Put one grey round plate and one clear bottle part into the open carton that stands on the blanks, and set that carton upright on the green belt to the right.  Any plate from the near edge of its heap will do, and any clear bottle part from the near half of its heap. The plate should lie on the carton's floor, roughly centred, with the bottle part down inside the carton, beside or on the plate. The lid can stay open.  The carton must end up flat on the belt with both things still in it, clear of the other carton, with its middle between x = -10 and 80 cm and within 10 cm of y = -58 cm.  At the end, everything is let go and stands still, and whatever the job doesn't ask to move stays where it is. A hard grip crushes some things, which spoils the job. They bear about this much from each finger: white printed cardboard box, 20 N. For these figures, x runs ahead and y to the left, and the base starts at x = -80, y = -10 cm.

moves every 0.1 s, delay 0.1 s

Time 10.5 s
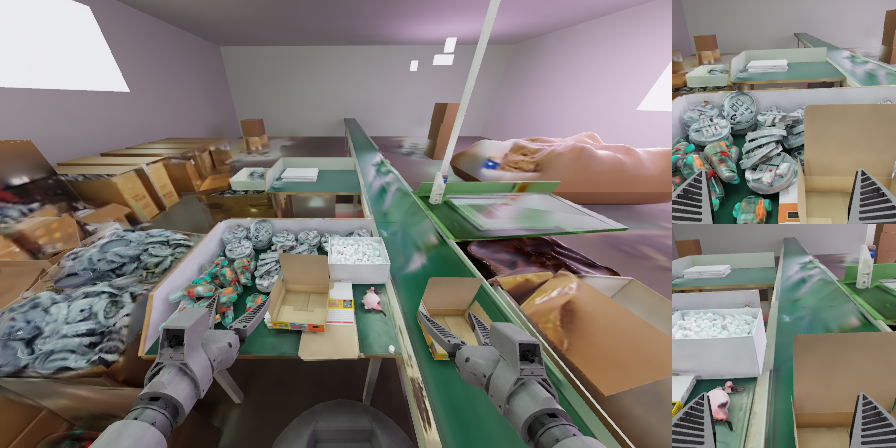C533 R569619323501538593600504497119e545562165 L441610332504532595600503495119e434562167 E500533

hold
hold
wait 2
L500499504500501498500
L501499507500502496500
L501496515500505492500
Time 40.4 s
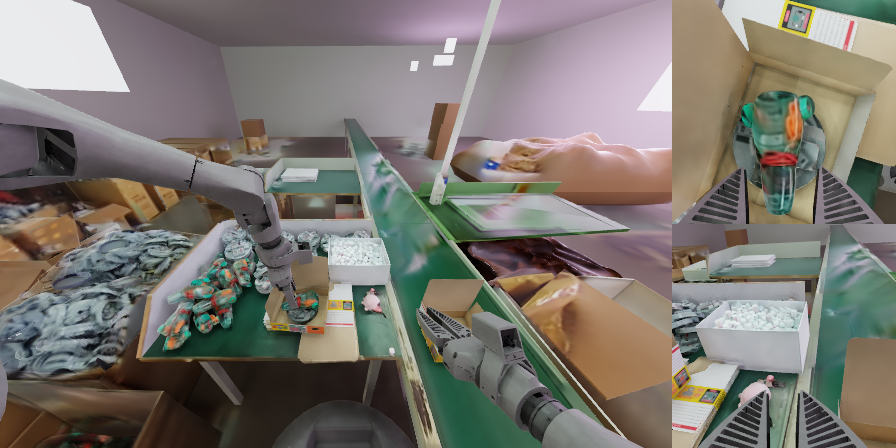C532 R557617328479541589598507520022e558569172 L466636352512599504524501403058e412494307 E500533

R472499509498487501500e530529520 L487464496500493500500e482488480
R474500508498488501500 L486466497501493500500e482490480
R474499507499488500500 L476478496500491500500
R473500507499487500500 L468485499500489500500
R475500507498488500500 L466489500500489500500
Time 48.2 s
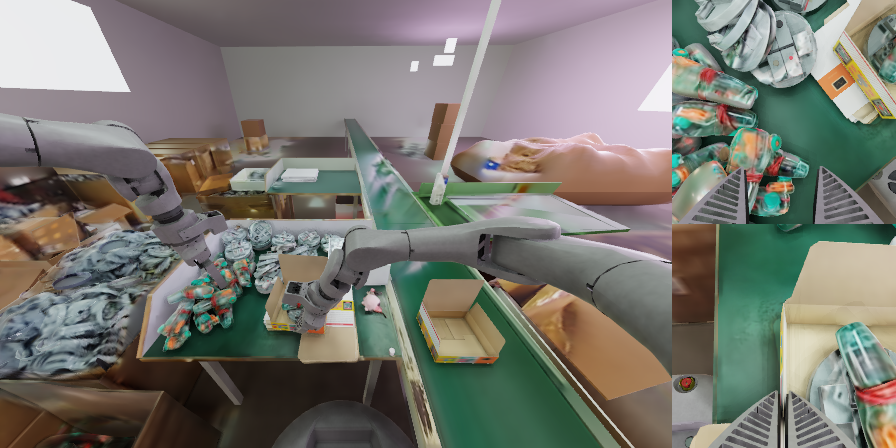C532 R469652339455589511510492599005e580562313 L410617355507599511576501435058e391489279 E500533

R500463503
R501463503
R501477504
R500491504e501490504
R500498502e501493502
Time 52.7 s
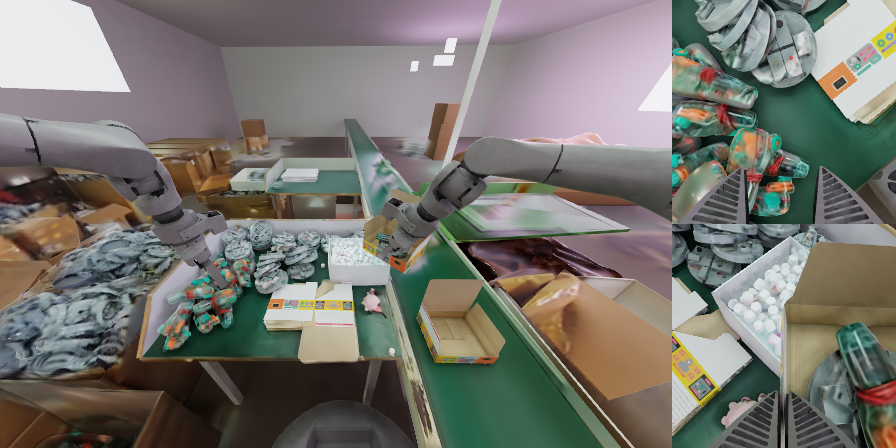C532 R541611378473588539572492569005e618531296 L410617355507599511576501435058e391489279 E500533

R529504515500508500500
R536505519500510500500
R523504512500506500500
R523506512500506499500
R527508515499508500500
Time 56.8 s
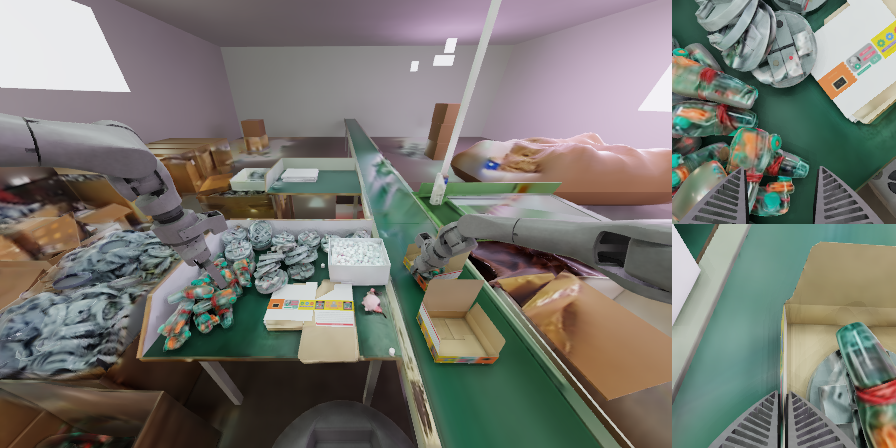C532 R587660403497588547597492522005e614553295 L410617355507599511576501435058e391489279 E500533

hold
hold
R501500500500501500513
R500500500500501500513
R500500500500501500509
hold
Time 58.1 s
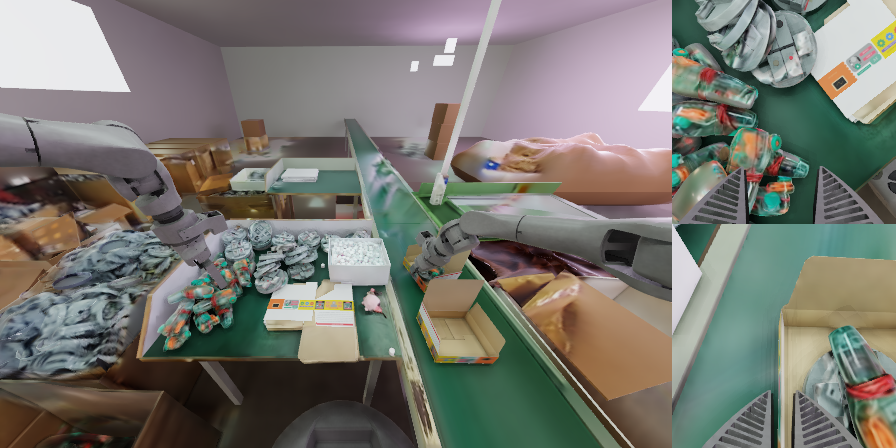C532 R587655401497589546597492521016e616552294 L410617355507599511576501435058e391489279 E500533

R504447493
R504447493
R503466497e506493494
R502486500e502501497
R501505494
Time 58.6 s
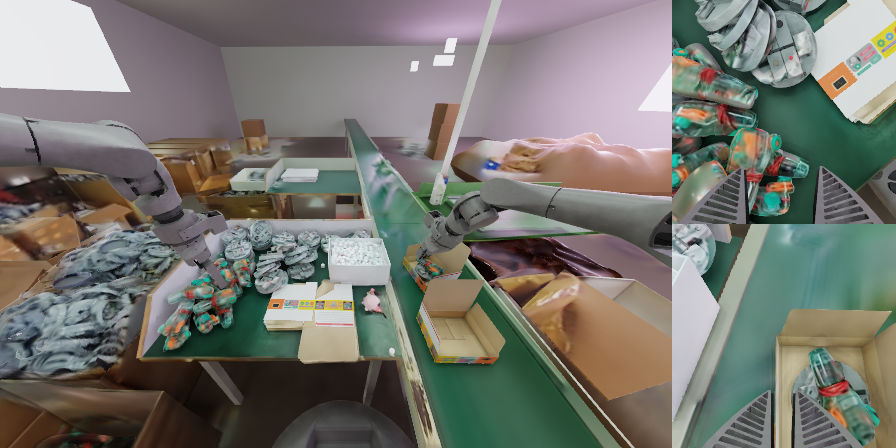C532 R588634400497588547597492521016e620544291 L410617355507599511576501435058e391489279 E500533

R501504496
hold
hold
hold
hold
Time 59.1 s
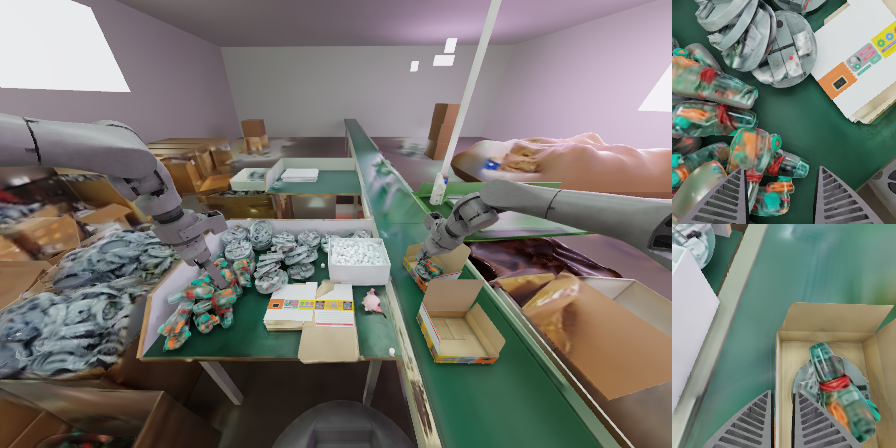C532 R588635399497588547597492521016e620545290 L410617355507599511576501435058e391489279 E500533

hold
hold
hold
hold
hold
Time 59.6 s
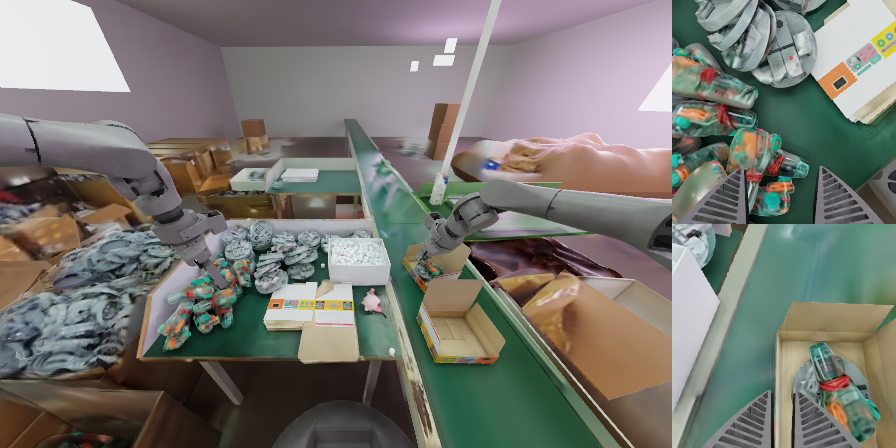C532 R588635399497588547597492521016e620545290 L410617355507599511576501435058e391489279 E500533

hold
hold
hold
hold
hold
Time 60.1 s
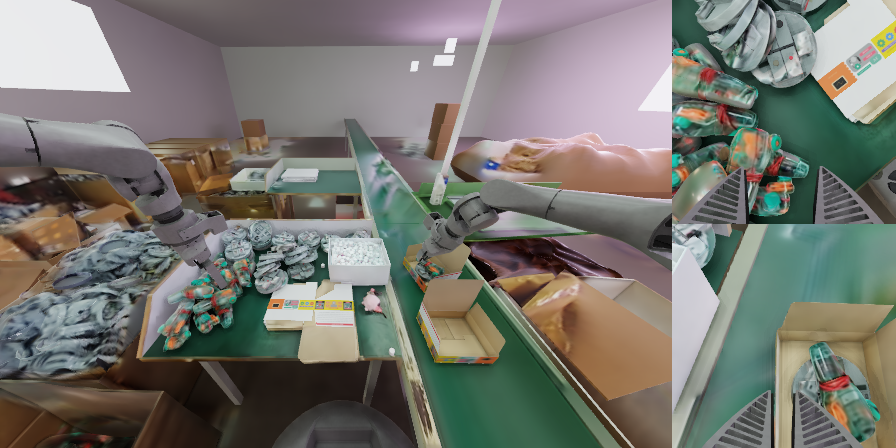C532 R588635399497588547597492521016e620545290 L410617355507599511576501435058e391489279 E500533

done
